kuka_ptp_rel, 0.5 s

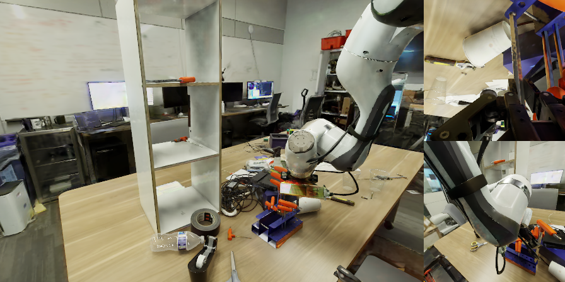R joints -32 20 3 -133 -115 155 137, 491 -303 208, 31 -61 -73, 85 52 -7, 11. Camera 75 429 627, 78 -55 -29, -58 -81 -1

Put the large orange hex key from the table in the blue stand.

PTP_REL {A1 -0.14, A2 1.94, A3 0.31, A4 0.65, A5 -2.08, A6 -0.79, A7 2.29}
GRIP(0.2)
